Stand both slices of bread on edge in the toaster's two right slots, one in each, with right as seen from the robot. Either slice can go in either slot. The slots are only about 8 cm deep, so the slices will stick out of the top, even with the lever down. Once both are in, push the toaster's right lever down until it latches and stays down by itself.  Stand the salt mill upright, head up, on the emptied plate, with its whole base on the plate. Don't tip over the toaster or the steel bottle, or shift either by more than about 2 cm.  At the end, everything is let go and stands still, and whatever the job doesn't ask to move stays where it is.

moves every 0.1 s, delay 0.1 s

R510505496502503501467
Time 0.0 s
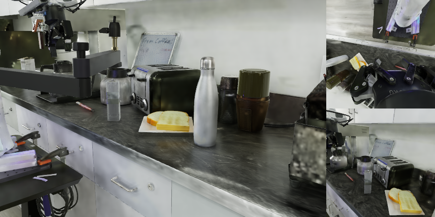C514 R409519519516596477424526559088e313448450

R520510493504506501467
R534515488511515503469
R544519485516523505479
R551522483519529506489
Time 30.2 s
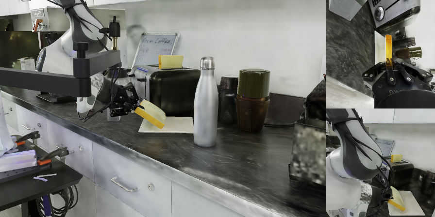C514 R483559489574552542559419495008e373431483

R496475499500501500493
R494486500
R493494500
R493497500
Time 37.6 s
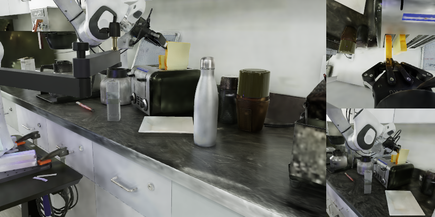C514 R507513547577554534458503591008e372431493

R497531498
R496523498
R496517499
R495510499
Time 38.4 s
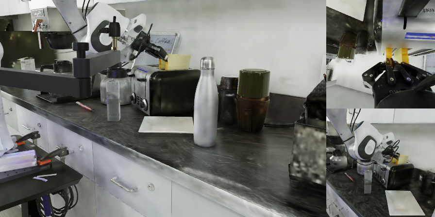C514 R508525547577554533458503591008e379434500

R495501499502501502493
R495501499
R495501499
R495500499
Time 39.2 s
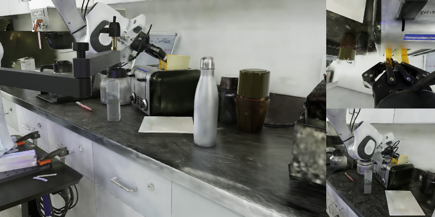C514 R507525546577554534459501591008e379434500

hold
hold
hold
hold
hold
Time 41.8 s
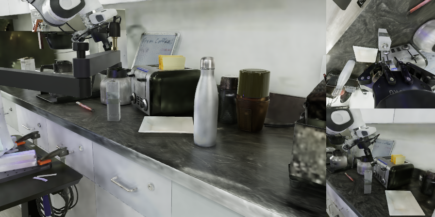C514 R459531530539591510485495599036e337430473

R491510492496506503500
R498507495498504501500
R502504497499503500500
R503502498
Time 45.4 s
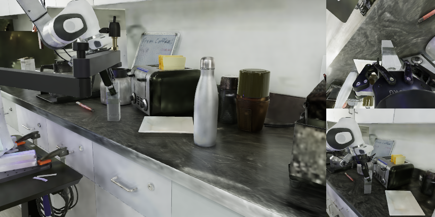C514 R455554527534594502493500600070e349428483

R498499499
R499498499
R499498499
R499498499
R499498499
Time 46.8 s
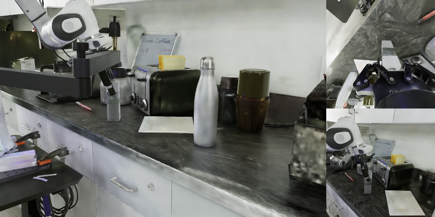C514 R454554527534594503493500600063e347428483

R500500500500500500460
R500500500500500500460
R499502500500500501460
R499496499499500501460
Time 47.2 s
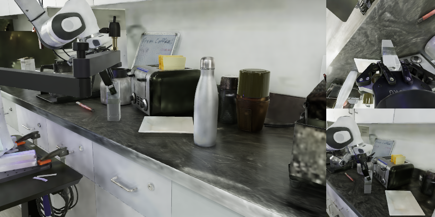C514 R454553527535594503493500600047e347428482

R498489500499500501460
R507480494499500501460
R516472489
R534469478
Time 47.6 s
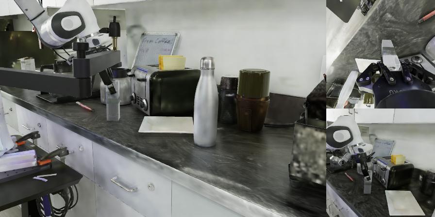C514 R454552525535594502493501600047e346428482

R548471470
R559477466
R565484466
R571491469500498502490
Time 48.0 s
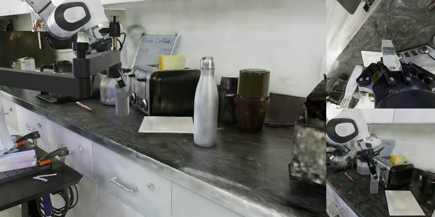C514 R466544515536593502494500600047e347429480

R575495473500498503490
R579498478499498503490
R581499482499498502490
R574504488499498502490
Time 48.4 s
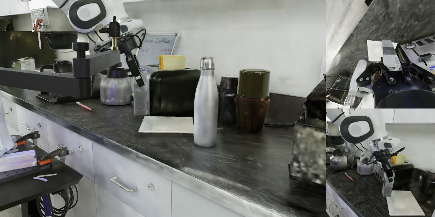C514 R484541504536593503495499600047e359429483

R566509492499497502490
R551513497499497502490
R539514500499497501490
R526509502
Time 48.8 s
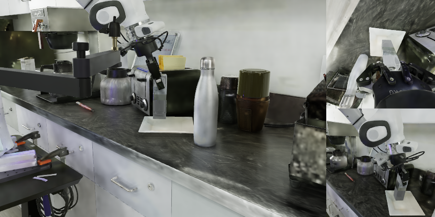C514 R499543499535594503495499600047e373431488

R518504503
R514499504
R511496504
R510496504
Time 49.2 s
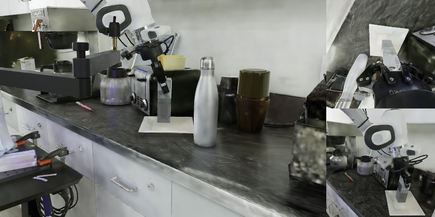C514 R503546499534594502494500600047e378432490

R510497504
R508498503
R506500503
R503501502
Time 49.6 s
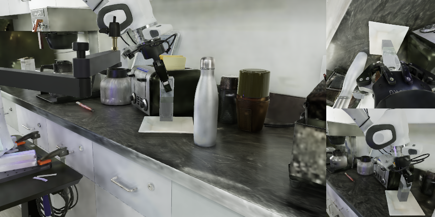C514 R505545499535594503493500600047e379433491

hold
hold
R498500500
R498499500
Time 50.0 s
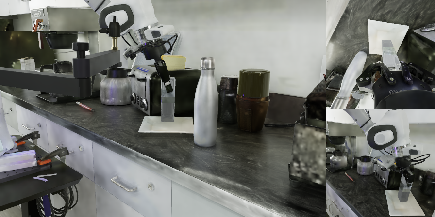C514 R506546500534594503492500600047e380433492

R498499500
R498499500
R498499500
R498499500
R498499500
R498499500
R498499500
R498499500
R498499500
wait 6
R498507499
R499513498
R500516498
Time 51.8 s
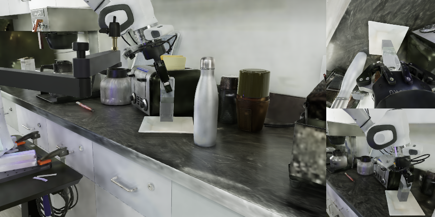C514 R505546500534594503492500600047e379433491

R502517498
R505515498
R507514498
R509510499
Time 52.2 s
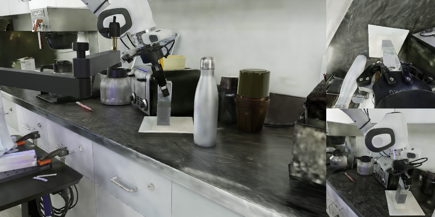C514 R503549500532595503493499600047e380433492

R509507499
R509505500
R509505500
R509505500
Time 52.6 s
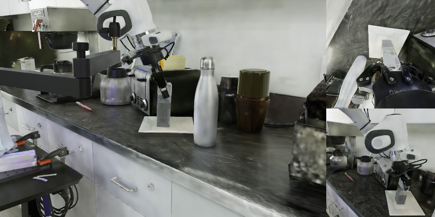C514 R503550499532595503493499600047e381433492

R508505500
R506504499
R504502499
R503502498
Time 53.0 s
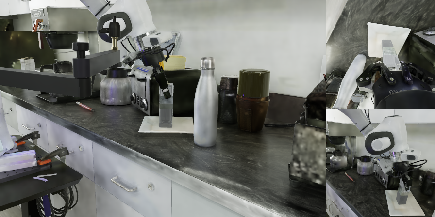C514 R504551500535594503492499600047e382434492

R502502498
R502502499
R501502499
R500502500
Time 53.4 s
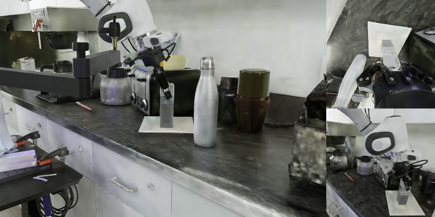C514 R505551499535594503492500600047e382434492

R499502500
R499502500
R499502500
R499502500499500501524
R498501500499500501524
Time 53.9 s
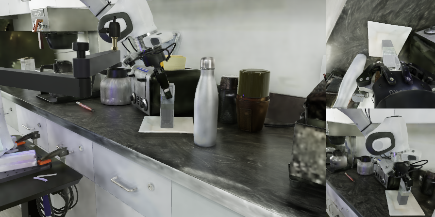C514 R505551499535594503492500600047e382434493

R498500500499500501524
R498497500500500501517
R496481500500500500508
R494467500
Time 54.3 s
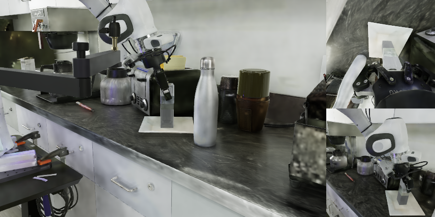C514 R505552499534594503492500600071e382434493

R487445500
R481426499
R474429507501502495500
R469440515501501490500
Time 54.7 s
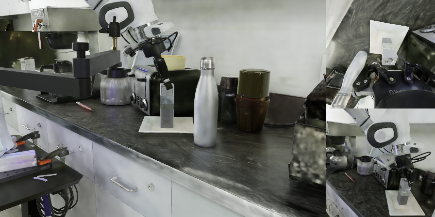C514 R505541499535594502491501600071e377432490

R458459534502498483500
R449473552504495477500
R444484565509488475500
R441489569512482477500
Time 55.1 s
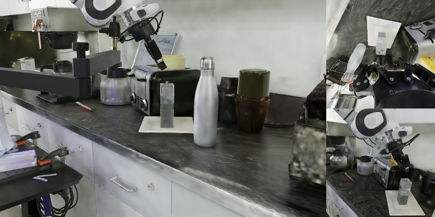C514 R499528509551586504487503599071e364429485

R446496559510479483500
R452500552506478489500
R462503540502482494500
R471503530501486496500
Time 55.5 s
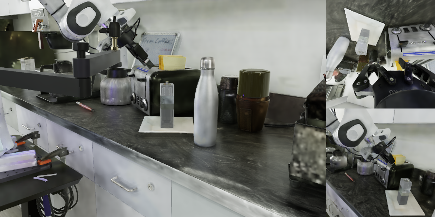C514 R487529528561576521468500595071e357428482

R480499517501492498500
R486497508501495498500
R489495504501497498500
R490494502502498498500
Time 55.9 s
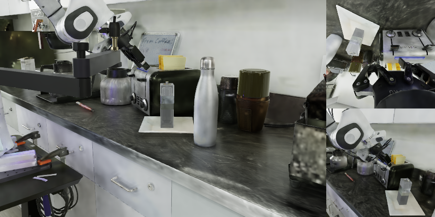C514 R484531533560576525461501592071e357428481

R490494502502498498500
R490494502502498499500
R491495502
R493495501
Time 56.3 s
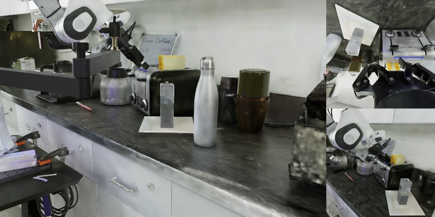C514 R483530533561575526460501592071e357428481

R495496501
R497498500
hold
hold
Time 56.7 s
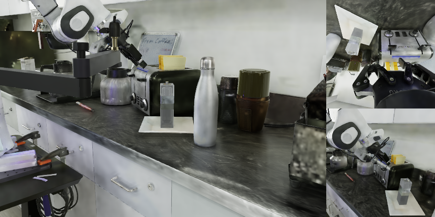C514 R481529534561574528459500591071e355428478

R502502500
R502502500
R502502500
R502501500
R502501500
R502502500
R502501500
R502501500
R502501500
R502500500
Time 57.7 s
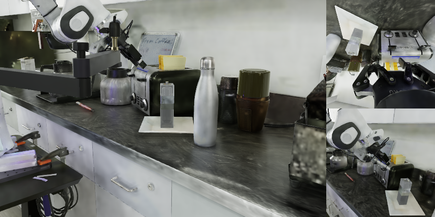C514 R480529533561575528459500591071e355428478

R503499500
R502499500
R502499500
hold
hold
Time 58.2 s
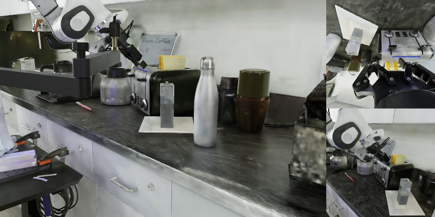C514 R481529533561575527459500591071e355428478

hold
hold
R501513501500500499460
R503526501500499499460
R505535501500499499462
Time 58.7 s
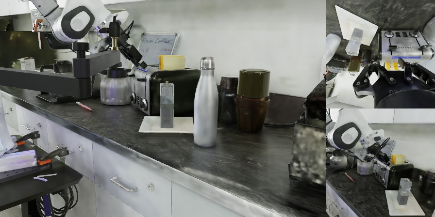C514 R481530533560575527459500591063e356428479

R505540502500499500472
R504543502500500500482
R503542503501500500492
R502530503
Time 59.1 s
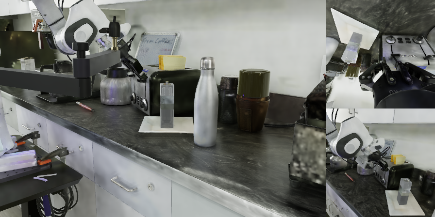C514 R482541533559576527458501591030e365429485

R501531502
R501531502501502501500
R501531503
R500528502
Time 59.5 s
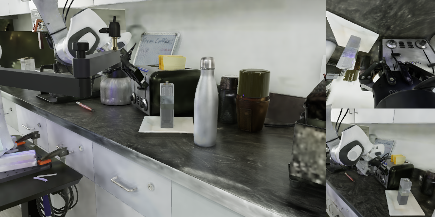C514 R483548533560576527457502590031e371430490

R498530501500502503500
R500500500500500500500
hold
R499500500
R498499499
hold
R497501499500501501500
R495504499
R494505499501502502500
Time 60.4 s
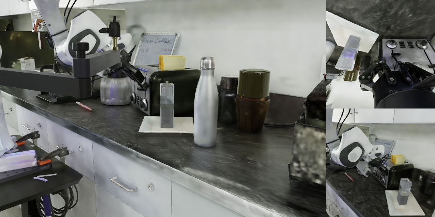C514 R483549534560575527457501590031e373431491

R493508499
R493511499
R493514499
R493517499
R493518499
R493521499
